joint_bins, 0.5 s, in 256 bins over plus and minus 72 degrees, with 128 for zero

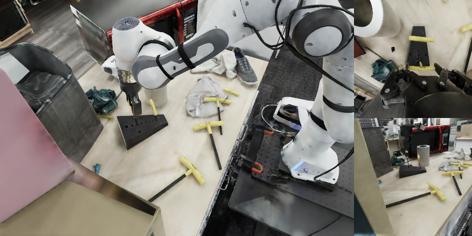R joints 12 23 5 -100 0 127 -32, 644 202 135, 6 6 -100, -74 67 -1, 80. Camera 246 659 824, 26 -56 -79, -90 -43 0

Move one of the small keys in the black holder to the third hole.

128 130 128 126 128 132 128 211
